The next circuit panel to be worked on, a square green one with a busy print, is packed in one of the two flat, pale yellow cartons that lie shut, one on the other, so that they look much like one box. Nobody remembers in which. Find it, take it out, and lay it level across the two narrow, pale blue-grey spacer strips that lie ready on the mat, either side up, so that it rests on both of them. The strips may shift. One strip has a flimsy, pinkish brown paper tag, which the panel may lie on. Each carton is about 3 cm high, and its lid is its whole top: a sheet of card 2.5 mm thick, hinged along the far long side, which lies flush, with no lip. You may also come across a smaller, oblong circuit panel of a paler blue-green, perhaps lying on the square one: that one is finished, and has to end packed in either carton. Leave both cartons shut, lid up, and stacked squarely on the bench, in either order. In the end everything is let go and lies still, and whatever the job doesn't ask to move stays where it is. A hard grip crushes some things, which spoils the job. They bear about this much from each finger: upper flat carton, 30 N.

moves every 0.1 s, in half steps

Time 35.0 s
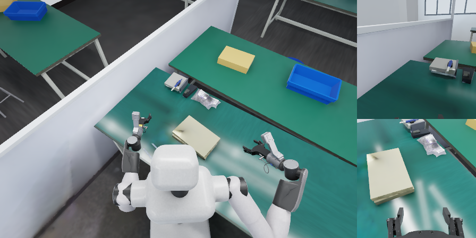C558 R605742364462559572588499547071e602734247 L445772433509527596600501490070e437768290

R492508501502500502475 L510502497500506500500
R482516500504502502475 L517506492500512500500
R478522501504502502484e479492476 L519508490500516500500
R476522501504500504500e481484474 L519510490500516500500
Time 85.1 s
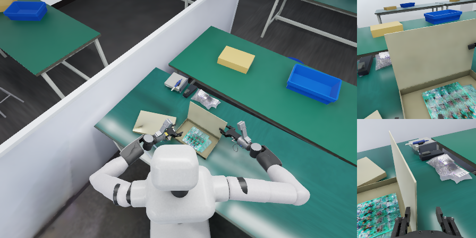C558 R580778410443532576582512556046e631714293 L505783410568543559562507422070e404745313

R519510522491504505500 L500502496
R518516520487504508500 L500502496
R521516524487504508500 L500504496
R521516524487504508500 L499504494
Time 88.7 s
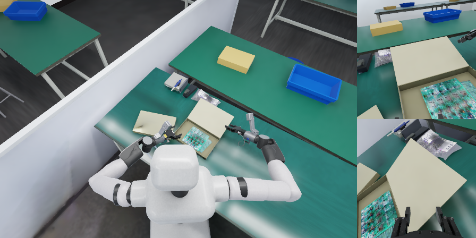C558 R592784416442547566581545539046e629722298 L504786408569543558562507422070e403746311

R504498500
R504498500
R504496500
R506496499
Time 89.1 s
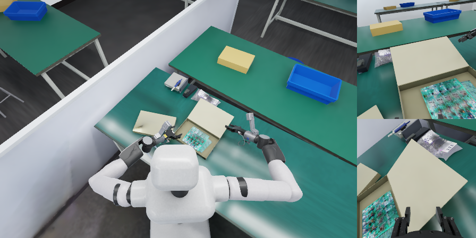C558 R592783416442547566581545539046e629721297 L504786408569543558562507422070e403746311

R504496500
R504498500
R506500501
R506502501
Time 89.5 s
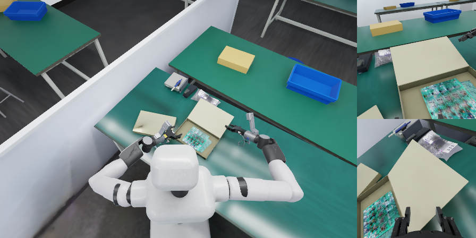C558 R592782416442547566581544539046e629720297 L504786408569543558562507422070e403746311

R506502501
R506502501
R506502501
R504502502
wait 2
R492502497503486492525 L504504502496498502460
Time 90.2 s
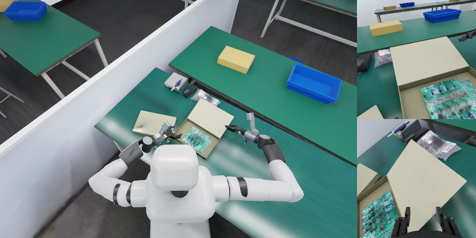C558 R592782416443548567581544538046e629720297 L504786408569543558562507422070e403746311

R481504492506472483525 L508508503494494503460
R477502493508470481516 L513504507494494503460
R475500493508470481500 L515504506494494503461
R473502493508468481500 L513504509496494502473
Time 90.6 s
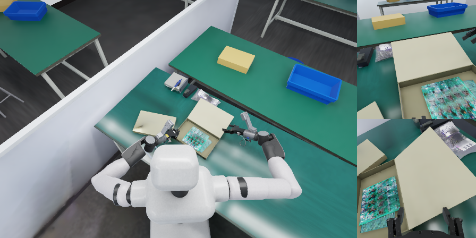C558 R587784413436555554575529559070e629721301 L505788409564548559565505424005e406748312

R473500495510468481500 L513506507494494503490
R473500495510468481500 L511508507494492503500
R473500493508468481500 L511506509494492503500
R473500495508468481500 L511506509494494503500
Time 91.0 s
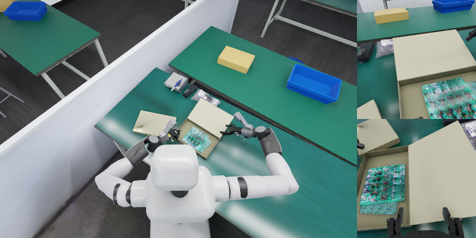C558 R583786411434562542562515577070e628722305 L508790410561552560569504427000e410750314

R473500495508468481500 L511506509494494503500
R473500493508468481500 L511506509494492503500
R473500493510468481500 L511506509494492503500
R471500493510468481500 L511506509494494503500
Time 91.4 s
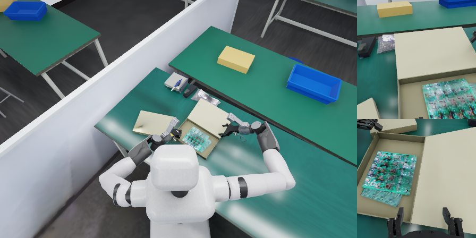C558 R578787409435570531544501590070e626723310 L510791411556556561572502431000e413752316

R469502492508468481500 L511506509494494503500
R469500492508466481500 L511506509494494503500
R469500492508466481500 L511506509494494503500
R469500493508468483500 L511506509494492503500
